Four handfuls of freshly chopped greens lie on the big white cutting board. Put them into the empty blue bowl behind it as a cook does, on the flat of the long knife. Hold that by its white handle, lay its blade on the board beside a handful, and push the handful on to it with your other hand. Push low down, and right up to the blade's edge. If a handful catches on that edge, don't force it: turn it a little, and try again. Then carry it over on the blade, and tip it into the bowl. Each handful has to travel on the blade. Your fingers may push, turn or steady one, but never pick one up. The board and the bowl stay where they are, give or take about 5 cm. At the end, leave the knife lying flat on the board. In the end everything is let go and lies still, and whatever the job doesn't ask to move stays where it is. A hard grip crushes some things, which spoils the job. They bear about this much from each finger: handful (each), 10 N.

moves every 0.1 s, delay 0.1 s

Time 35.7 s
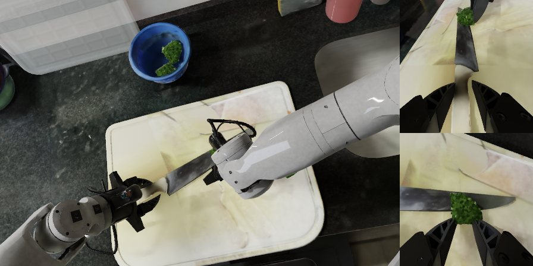C569 R484715304481594528583500556027e564615302 L438715288544580540548517414038e383617201

R495499507 L500500502498500498490
R497499503
hold
hold
hold
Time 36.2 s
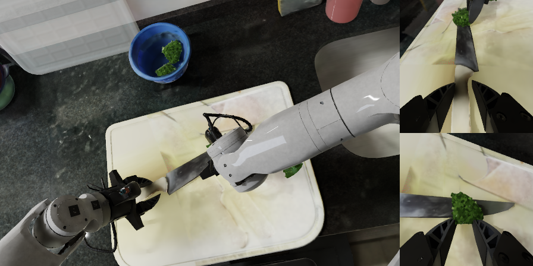C569 R483714306481594528583500555027e563615302 L438715289546580538548514413038e382619202

hold
L499498501498500499490
L499497502496500497490
R502500497 L497492507493500496490
R504499494 L495490510491500495490
R509496487 L490482521495499496490
R513494483 L485479526497498497490
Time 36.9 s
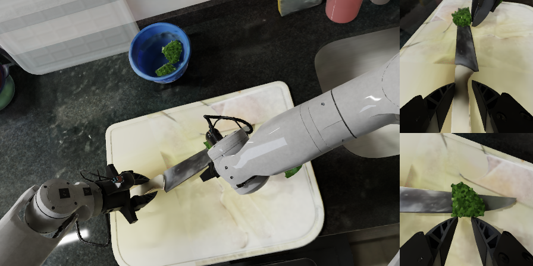C569 R483714304481594528583500555027e564615301 L436712291551581529549501413038e382623204

R513481483 L481474533500497498490
R511470486 L479472536502496499490
R511469493501492500500 L478471537502497500490
R514475497501484499500 L479471537502497500490
R520486504501474498500 L479472539502497499490
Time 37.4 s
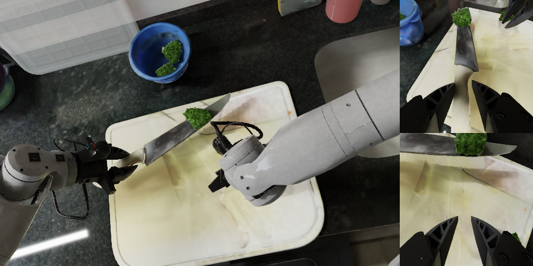C569 R489704298480594526578499562027e572609298 L426700306551581530553498415038e381631210

R523496508501466496500 L479474539502497499490
R528501510500464495500 L478478541502496499490
R527501511500464496500 L478481541503496500490
R527501513500466496500 L477486542503496500490
R527501511500465495500 L477490542502497500490
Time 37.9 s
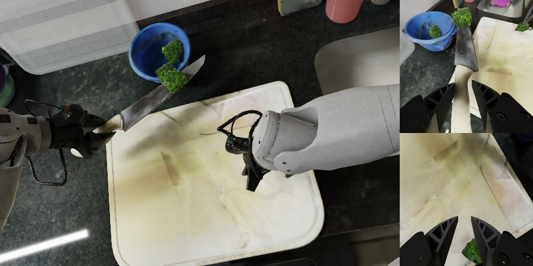C569 R500701301474596511525495597027e588608292 L414691324549580535558500419038e383640223

R528501511500462495505e505473487 L479494541501497500490
R533501512501458494505e496462488 L480495540502497500490
R538502514502454492500e492464489 L484496532
R540502514501455491500e492474493 L487497526501498500490
R534502514501462492500 L492497518
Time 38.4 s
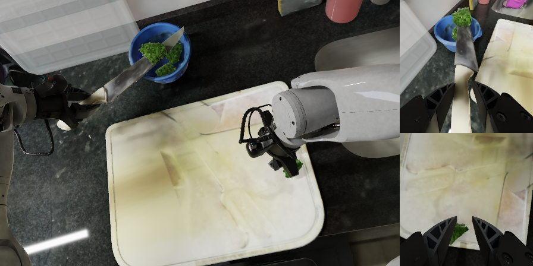C569 R512702304478597494457495590031e591600287 L403689342547580538562502421038e388643239

R527501512501465495500 L495498511
R521501509501471496500 L498499505
R517501508501477497500 L499499502
R511500505500485498500
R508500504500492499500 Le497493498
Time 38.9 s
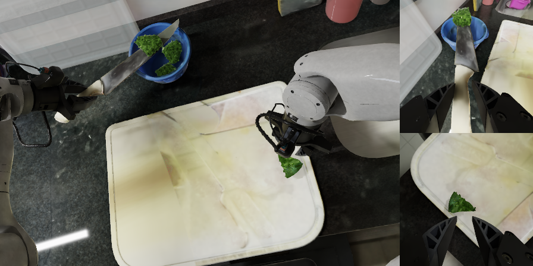C569 R523702309490599487416499555031e588596286 L401689346546580539563502422038e390643244

R504500503501496499500 Le497493497
R502500501 L497499499
hold
hold
hold
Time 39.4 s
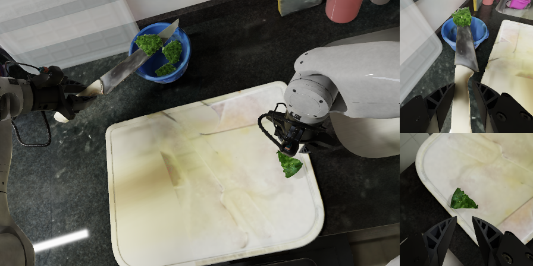C569 R525702310492599487414500550031e587595286 L401689346546580539562502422038e389641244

hold
hold
hold
hold
R501510499 L499499502502499501490
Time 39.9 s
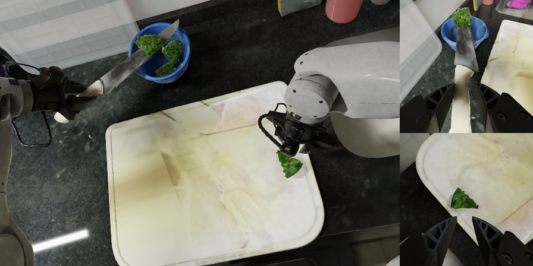C569 R525702309492599487414500550031e587596287 L401689346546580539562502422038e389641244

R502520499 L497499504503499503490
R502528497 L492499506507499506490
R500530498 L488498510511500509490
R497520492 L488498509512500511490
R494509487499501500500 L489499508513499513490
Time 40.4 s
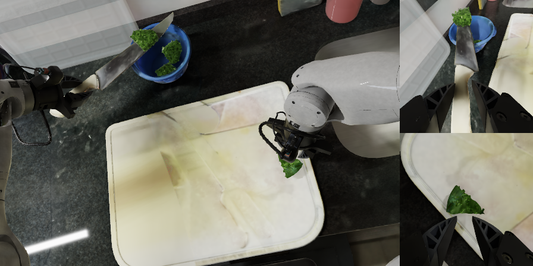C569 R525712309492599487414500550031e586599289 L397687350537578550562519424038e387641240

R494503484499517501500 L493499504514500513490
R496502483499533501500 L496501499514500513490
R497501482499540501500 L498502497512500511490
R495500482499542501500 L500502496511500510490
R492500482499543501500e525530494 L500502497508500507490
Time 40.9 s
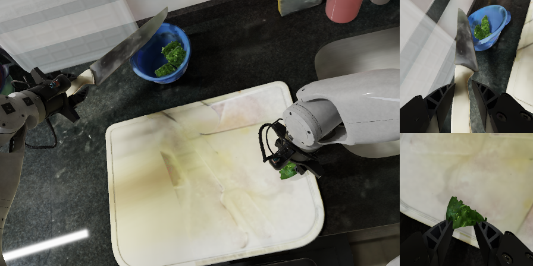C569 R523714302487599493447500585031e590604288 L395685353520569569555550434038e384641228

R490500484499543501500e523537496 L500503497504500505490
R487500485499543501500 L502502495501500502490
R486499487499543501500 L507501492498501500490
R484499489499545501500 L516501483496502498490
R485500491499550500500 L524499477494503496490
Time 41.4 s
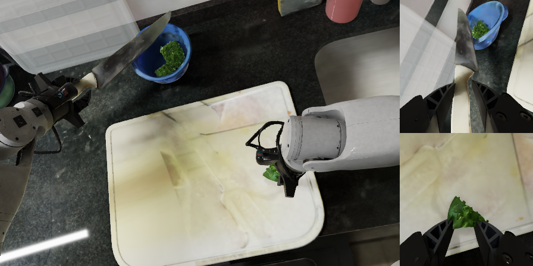C569 R517714297483599503516500599031e598618288 L397686350518567572552555435038e383639223

R486501493499556498500e469487519 L532500468492504495490
R489502495498560496500e463487522 L536500463491505495490
R495502499498555494500e465491520 L539500460491506495490
R497502501498543494500e472499515 L538500461491505494490
R497502499506518502500 L538505462492505495490
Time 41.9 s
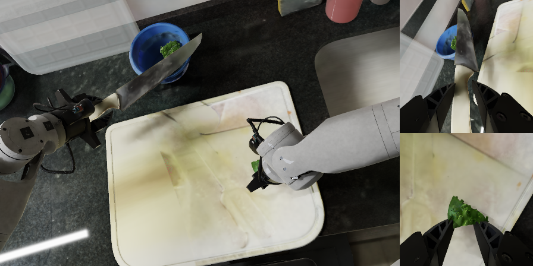C569 R510714296490599513582501557031e588617294 L415685333531575559551539424038e381634216

R500503495512504507500 L537510463493505497490
R505504488510500506500 L537516463494504498490
R505503491507500505500 L537520464495504499490
R503502495503500502500 L536523463496505499490
R502502497 L536523463496505499490
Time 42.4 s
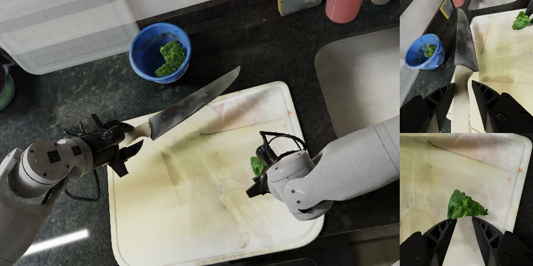C569 R510714294483594530587500549031e589620294 L435691315539578549547529417038e381629209

L535523463496505499490
L536523464496505499490
L531520469496504499490
L526516474496503499490
L517511483
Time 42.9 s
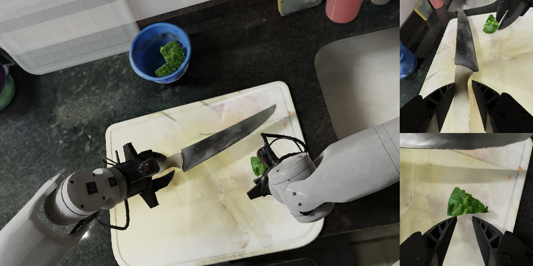C569 R510715294483594530587500549031e589620294 L451701299544580542541524412038e381627207

L512507489
L506504495
L503502497
L501502499
hold
